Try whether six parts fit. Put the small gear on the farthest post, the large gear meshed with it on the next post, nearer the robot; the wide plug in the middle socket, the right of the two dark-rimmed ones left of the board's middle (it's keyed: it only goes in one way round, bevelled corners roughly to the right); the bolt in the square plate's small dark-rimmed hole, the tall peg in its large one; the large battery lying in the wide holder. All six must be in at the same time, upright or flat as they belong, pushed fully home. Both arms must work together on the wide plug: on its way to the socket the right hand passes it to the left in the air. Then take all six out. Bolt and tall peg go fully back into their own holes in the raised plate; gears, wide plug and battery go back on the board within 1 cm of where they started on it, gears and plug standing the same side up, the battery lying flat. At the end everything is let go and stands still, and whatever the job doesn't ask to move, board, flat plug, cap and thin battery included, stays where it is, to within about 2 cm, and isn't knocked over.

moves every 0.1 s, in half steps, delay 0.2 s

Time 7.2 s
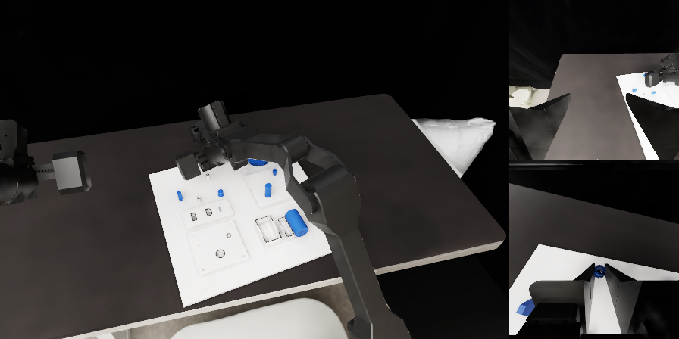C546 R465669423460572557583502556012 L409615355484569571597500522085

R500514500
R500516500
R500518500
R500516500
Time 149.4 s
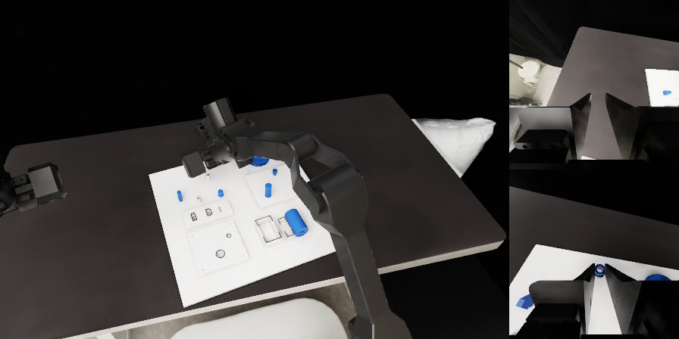C546 R472667423462572558585502553012 L391632355476582552590498543021

R575514486500512500500
R530506493
R503500497
hold
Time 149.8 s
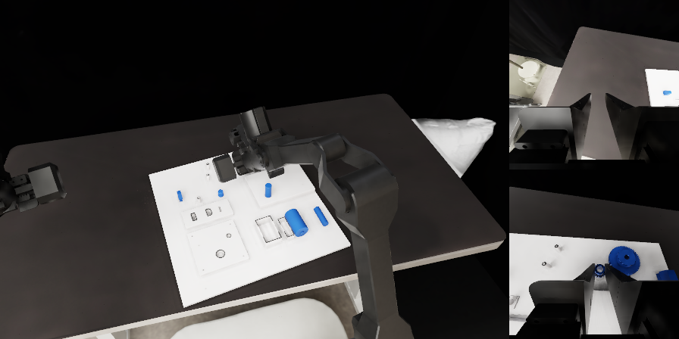C546 R490670421469572562590502544012 L391632355476582552590498543021

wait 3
R500506500
R498512499
R500514500
R501514498
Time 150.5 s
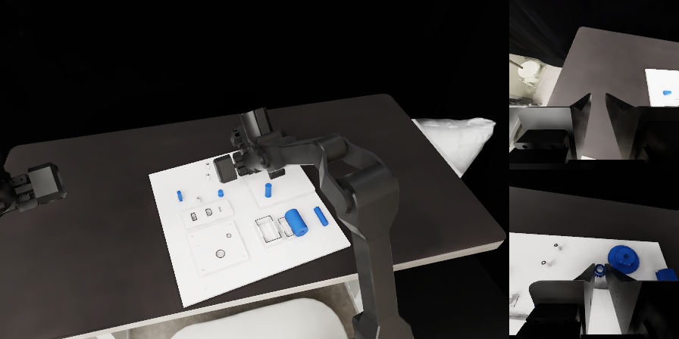C546 R490670420469572562590502544012 L391632355476582552590498543021

R501510498
R498508499
R498508499
R500508500
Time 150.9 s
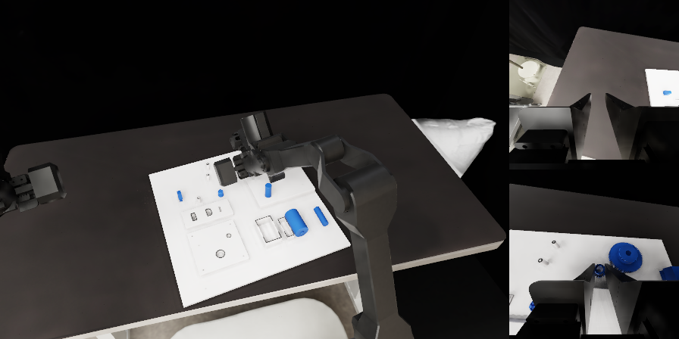C546 R490672420469572562590502544012 L391632355476582552590498543021

R500508500
R500506500500498500514
R500504500500498500514
R500502500500500500509
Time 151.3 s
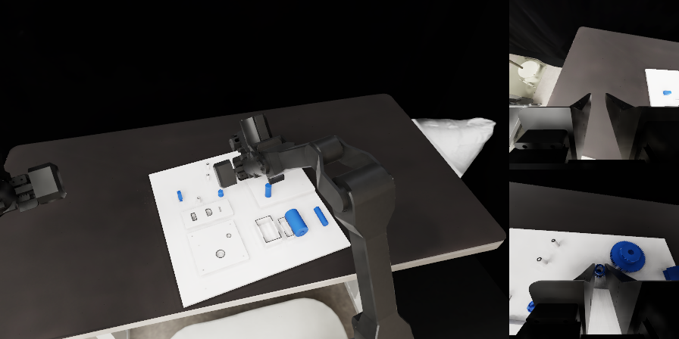C546 R490673420468572562590502544014 L391632355476582552590498543021

hold
hold
hold
hold
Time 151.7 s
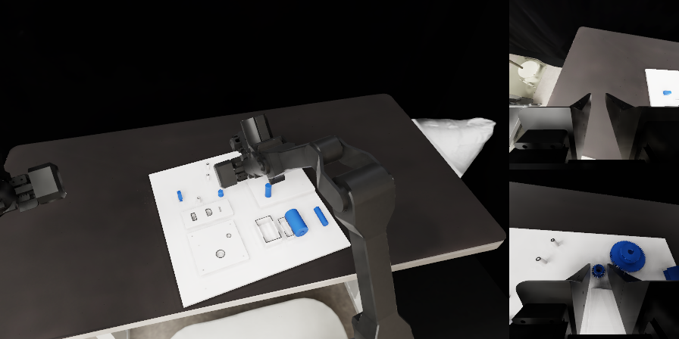C546 R490674420468572562590502544025 L391632355476582552590498543021

hold
R500492500
R500484500
R500478500
R500476500
R500486500
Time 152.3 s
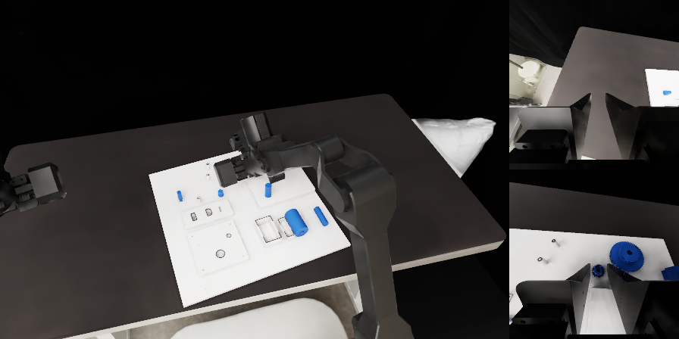C546 R490672420468572562590502544025 L391632355476582552590498543021

R499494502
hold
hold
hold
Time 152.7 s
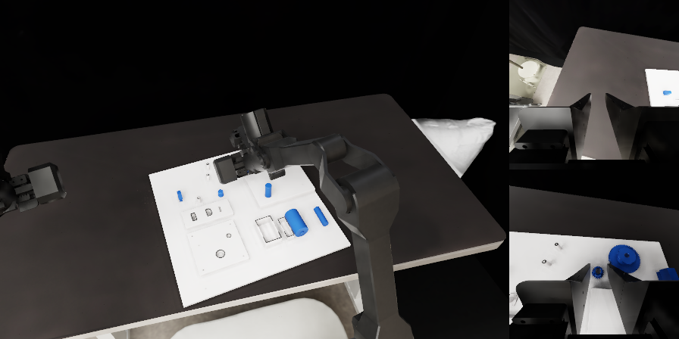C546 R490670420468572562590502544025 L391632355476582552590498543021

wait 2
R514488503500502500500
R552462509500510500500
R605422515502522501500
R653390510504532499500
R687370491504538499500
R706364461504542499500
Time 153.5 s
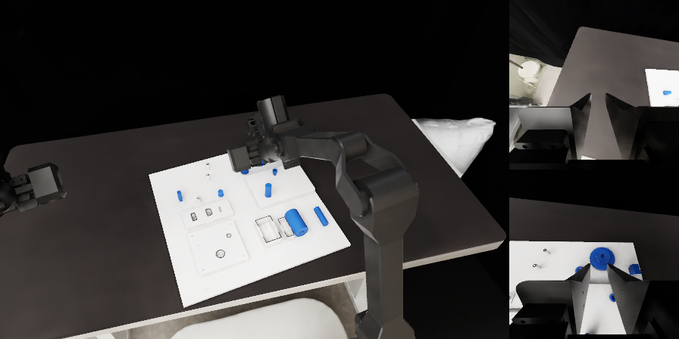C546 R504659422474571565594502535025 L391632355476582552590498543021

R713362429504546499500
R700372400504546499500
R674390376503544499500
R642408369503540499500
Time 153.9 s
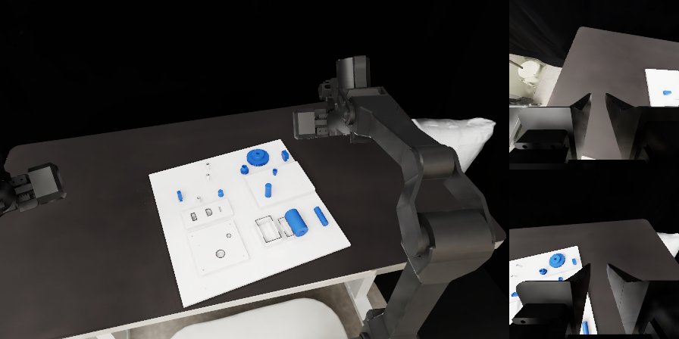C546 R545632413496569572600501505025 L391632355476582552590498543021

R606430376503534499500
R571454400503526499500
R537474437501516498500
R513492475500506500500
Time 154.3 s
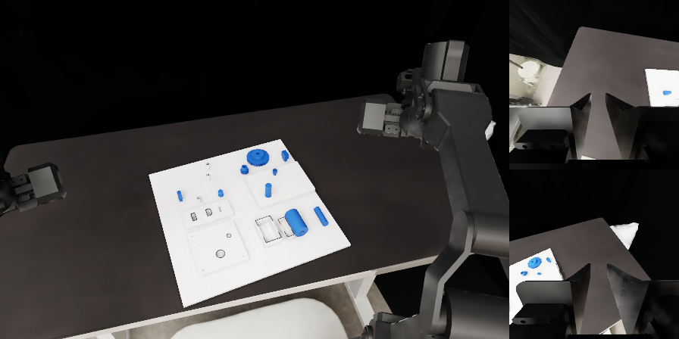C546 R573613386517567572597500477025 L391632355476582552590498543021

R502498494
hold
hold
hold
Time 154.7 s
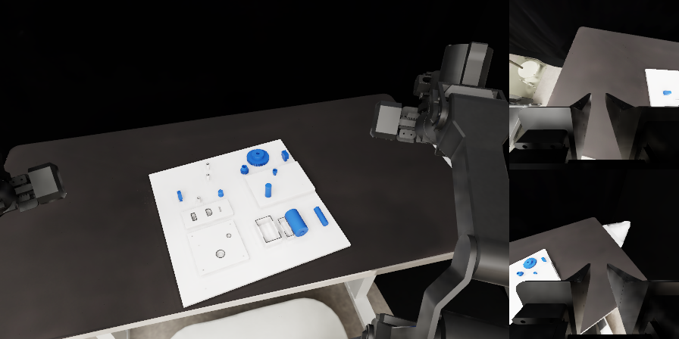C546 R575612383519567572597500474025 L391632355476582552590498543021

hold
hold
hold
hold
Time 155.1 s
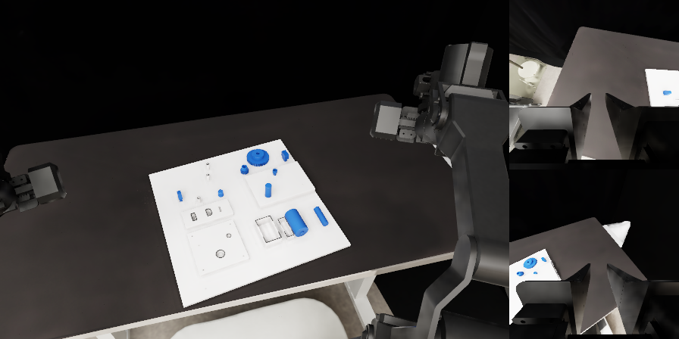C546 R575612383519567572597500474025 L391632355476582552590498543021

hold
hold
hold
hold
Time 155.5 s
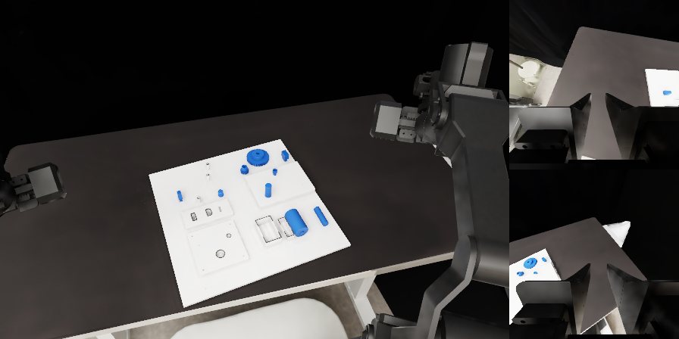C546 R575612383519567572597500474025 L391632355476582552590498543021

hold
hold
hold
hold
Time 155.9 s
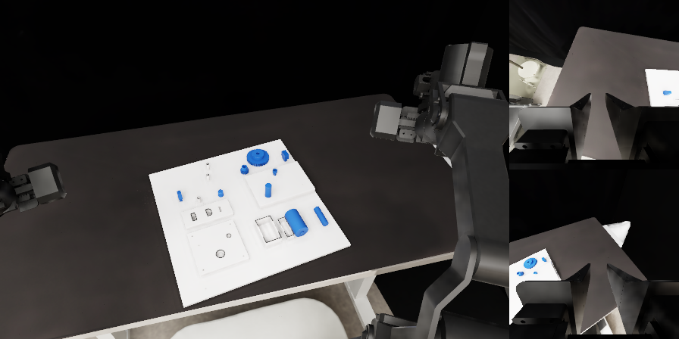C546 R575612383519567572597500474025 L391632355476582552590498543021

done
